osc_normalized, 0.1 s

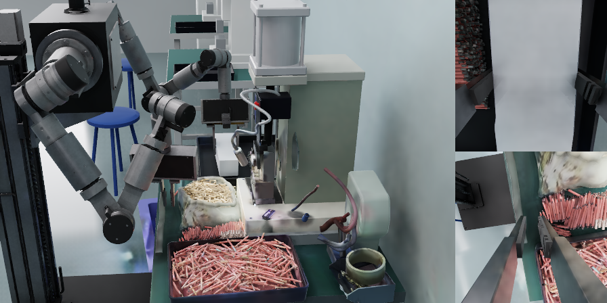R 223 -213 127, 3 26 -97, 99 -15 -1, 15. L 405 208 83, 0 -24 -97, -100 0 0, 68. Camera 272 -1525 841, 7 91 -40, 100 -8 0

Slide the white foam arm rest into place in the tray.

[0.000, 0.000, 0.000, 0.000, 0.000, 0.000, 0.69, -0.015, 0.027, -0.017, 0.000, 0.000, 0.000, -0.36]
